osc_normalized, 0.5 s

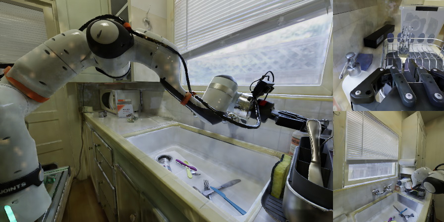R 785 -380 373, 29 -93 -23, -95 -30 0, 26. Camera 233 -518 494, 44 88 -18, 89 -45 0

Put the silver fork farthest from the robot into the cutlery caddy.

[-0.120, 0.409, 0.299, -0.002, -0.002, -0.003, -0.86]
